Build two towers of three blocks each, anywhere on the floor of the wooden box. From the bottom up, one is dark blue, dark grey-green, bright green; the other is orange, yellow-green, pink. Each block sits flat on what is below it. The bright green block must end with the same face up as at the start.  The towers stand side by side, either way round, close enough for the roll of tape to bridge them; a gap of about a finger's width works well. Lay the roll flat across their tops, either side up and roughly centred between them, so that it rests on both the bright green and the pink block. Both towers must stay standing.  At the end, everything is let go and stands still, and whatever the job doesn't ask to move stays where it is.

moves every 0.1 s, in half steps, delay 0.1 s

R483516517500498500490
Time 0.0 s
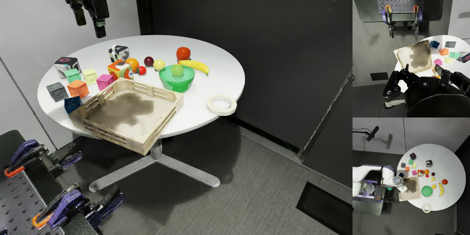C540 R451545378493600504429492570088e386437286

R464530535499494499490
R449546554500492497490
R438554565500492497500
R435558568500494497500
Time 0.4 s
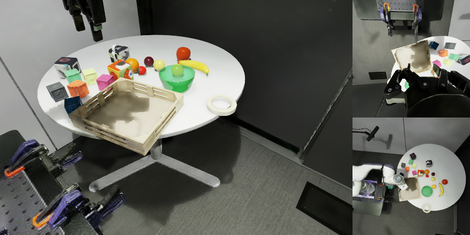C540 R446548382494600503426493567077e387437288

R453542549
R454540548500498500500
R454540551501498499500
R446542559501496499500
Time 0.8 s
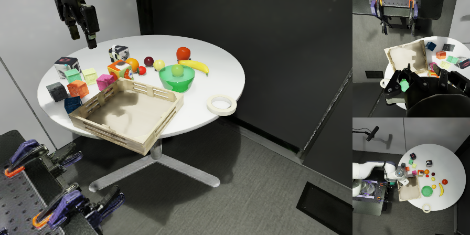C540 R439556389495600502423494563077e389438294

R454534551
R452538553501498499500
R453540558500498497500
R449544565500496497500
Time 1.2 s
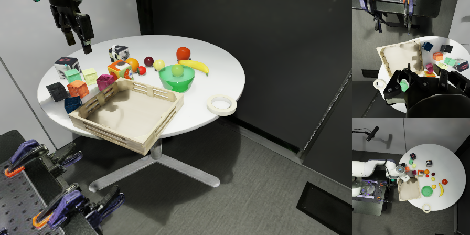C540 R431562396495600503421495561077e391438299

R460534556
R460536559498496496500
R462538563498496496500
R456544569498494496500
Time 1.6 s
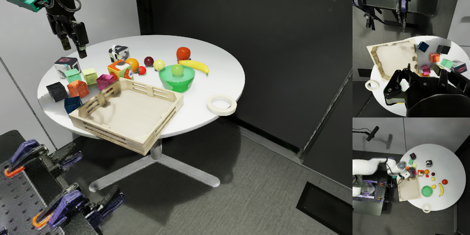C540 R423569402495600502419495558077e393439306

R463536559498496496500
R462540560498496496500
R460542565498494496500
R454546569500494494500
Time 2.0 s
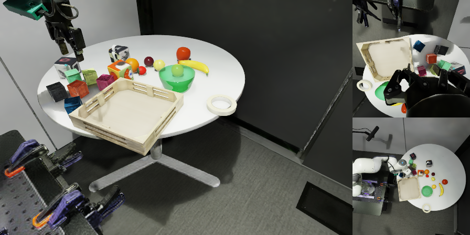C540 R416575409496600501417496555077e396442313

R462536560
R462542560500496497500
R460548562498494496500
R458556565500494494500
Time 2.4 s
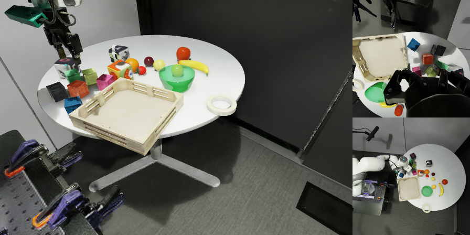C540 R410581416497600501415497552077e398445321

R465546557
R466556553500496497500
R473558552500496497500
R477560550500496494500
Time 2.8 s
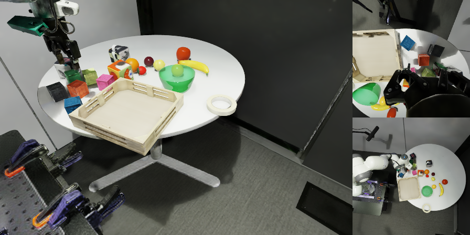C540 R403589422498600500413498549077e399450330

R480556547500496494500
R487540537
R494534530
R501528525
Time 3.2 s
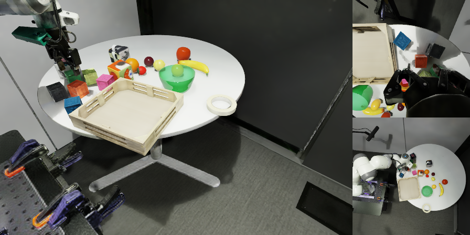C540 R399598426498600499412499547077e400455337

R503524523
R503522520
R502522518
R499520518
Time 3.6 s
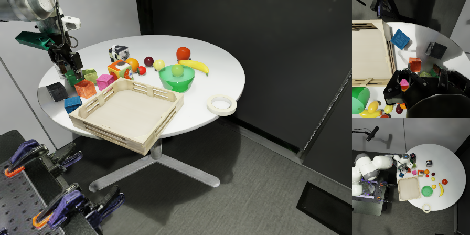C540 R399602427499600499411499547077e401458340

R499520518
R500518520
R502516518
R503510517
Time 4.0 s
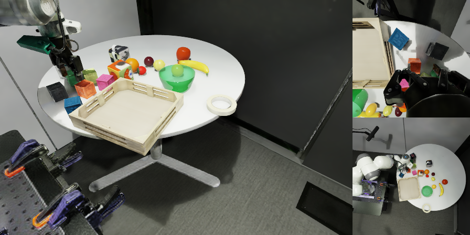C540 R399605427499600499411499547077e401459342

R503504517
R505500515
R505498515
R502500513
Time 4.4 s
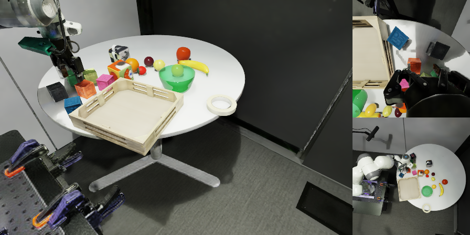C540 R399606428499600499412500547077e401460343

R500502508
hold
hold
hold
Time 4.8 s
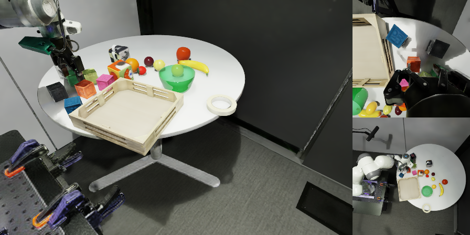C540 R399606430500600500412500547077e401461343

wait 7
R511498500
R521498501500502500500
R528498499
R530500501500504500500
